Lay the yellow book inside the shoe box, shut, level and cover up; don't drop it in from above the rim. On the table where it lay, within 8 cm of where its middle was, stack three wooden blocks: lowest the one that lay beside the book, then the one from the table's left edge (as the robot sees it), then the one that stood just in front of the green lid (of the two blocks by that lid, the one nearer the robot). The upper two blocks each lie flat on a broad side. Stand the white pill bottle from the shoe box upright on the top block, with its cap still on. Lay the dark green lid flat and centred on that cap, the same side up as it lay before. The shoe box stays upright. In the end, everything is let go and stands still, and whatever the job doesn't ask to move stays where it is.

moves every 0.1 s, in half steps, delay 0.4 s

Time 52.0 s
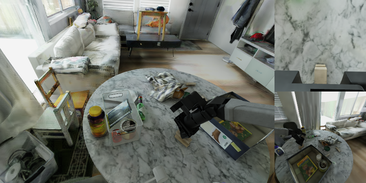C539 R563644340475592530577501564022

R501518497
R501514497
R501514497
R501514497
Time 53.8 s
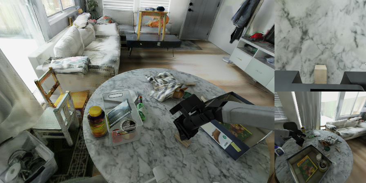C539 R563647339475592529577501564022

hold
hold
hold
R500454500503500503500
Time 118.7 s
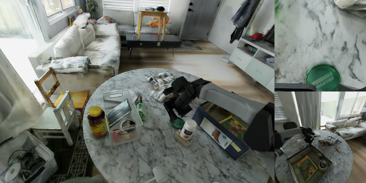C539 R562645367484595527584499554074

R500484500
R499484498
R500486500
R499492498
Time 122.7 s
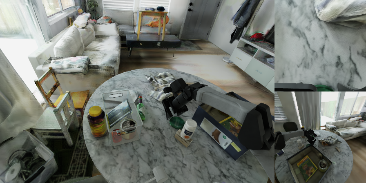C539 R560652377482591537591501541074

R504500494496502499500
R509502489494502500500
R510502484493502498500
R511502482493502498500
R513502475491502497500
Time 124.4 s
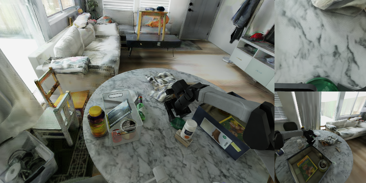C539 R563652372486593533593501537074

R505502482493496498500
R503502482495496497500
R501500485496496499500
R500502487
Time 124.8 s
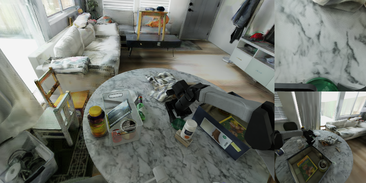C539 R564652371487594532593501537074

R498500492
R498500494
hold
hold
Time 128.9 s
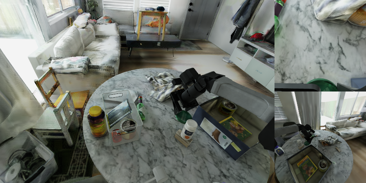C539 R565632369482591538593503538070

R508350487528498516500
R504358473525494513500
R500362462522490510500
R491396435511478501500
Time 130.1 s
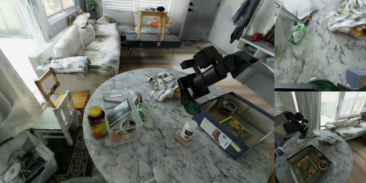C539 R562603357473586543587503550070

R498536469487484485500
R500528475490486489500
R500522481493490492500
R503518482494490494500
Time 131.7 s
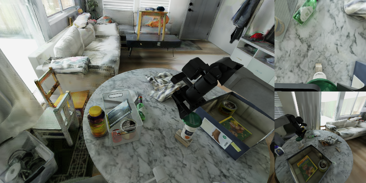C539 R559612347479594527580500560070

R501484496
R501486497
R501486497
R503486497
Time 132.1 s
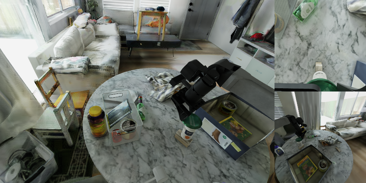C539 R559614346480595525578500562070

R501486497
R502488499
R500494500
hold
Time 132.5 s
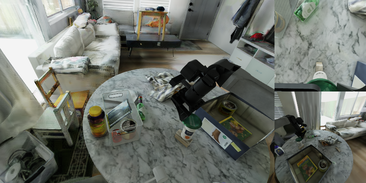C539 R559614346479595525578500563070

hold
hold
R499504503500500500500
R498508501499500498500
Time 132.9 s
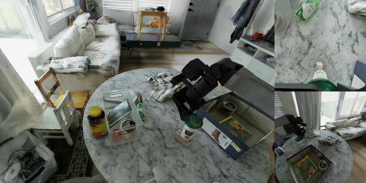C539 R560612345479594526578500563070

R498514501
R498520501497500497500
R498524501496500495500
R500528500494500496500
R498528501494500496500
R500528500494500496500
R500528500494500496500
R500528500494500496500
R498526501494500496500
R498526501496500495500
R499524503496500495500
R499524503496500495500
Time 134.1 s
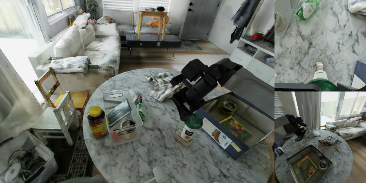C539 R559613345479594525577500563070

R499518503
R501516502
R501512502
R500504500
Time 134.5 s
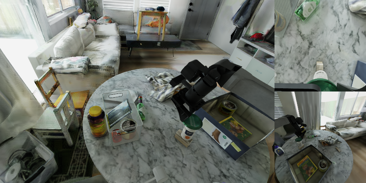C539 R559614345479595525577500563070

hold
hold
hold
hold
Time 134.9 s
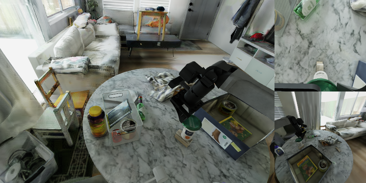C539 R559616345480595523577500563070

hold
R501500502500502500514
hold
hold
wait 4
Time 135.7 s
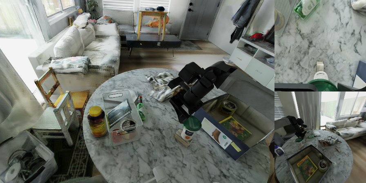C539 R559616345481595523577500564074

hold
R501500502
R501504502
R501506502498500501500
R500510500
R500510500
R502510499
R502510499
R499510498
R499510498
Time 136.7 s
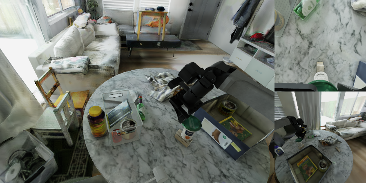C539 R559617345480595523577500563074

R501510497
R501510497
R501506497
hold
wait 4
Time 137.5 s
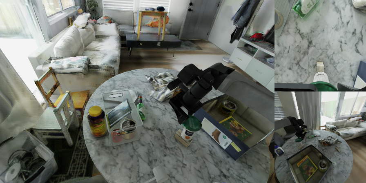C539 R559618345481596522577500563074

hold
R496496506503500501500
R489494512505500503500
R485492518508500506500
R481488525511500509500
R480464528517500513500
R478442528523500518500
R476424531528500522500
R476406531531500525500
R491394511531500525500
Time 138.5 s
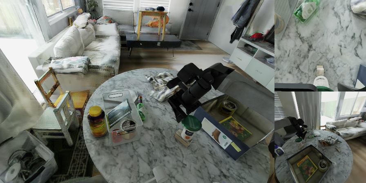C539 R557618348479594526577500563074

R504384494531500524500
R527386468525500519500
R539398453520500515500
R548410446514500512500
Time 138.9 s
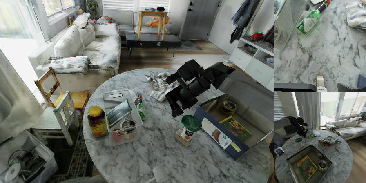C539 R552614353471589535577500564074

R548416446514500512500
R547416445514500512500
R548416442514500512500
R533440460511500509500
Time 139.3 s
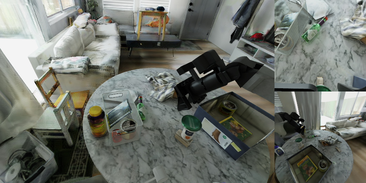C539 R555601349463581545577500564074

R517466480506500506500
R506492494503500501500
R501506497499500498500
R500506500
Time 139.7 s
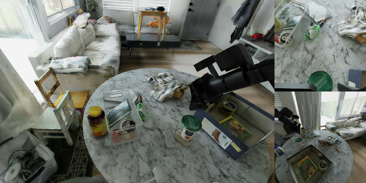C539 R562591341459577549577500564074

hold
hold
hold
hold
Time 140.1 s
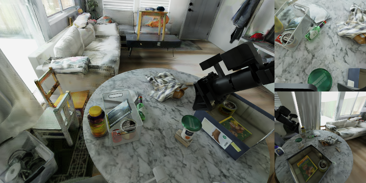C539 R563589340458576550577500564074

hold
hold
hold
hold
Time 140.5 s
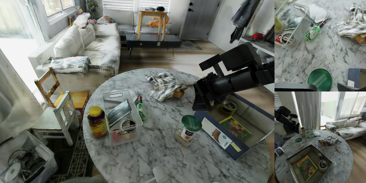C539 R563590340458576550577500564074

hold
hold
hold
hold
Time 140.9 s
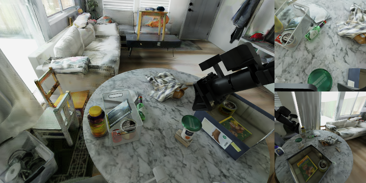C539 R563590340459576550577500564074

hold
hold
hold
hold
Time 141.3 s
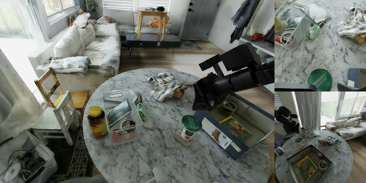C539 R563590340459576550577500564074

done
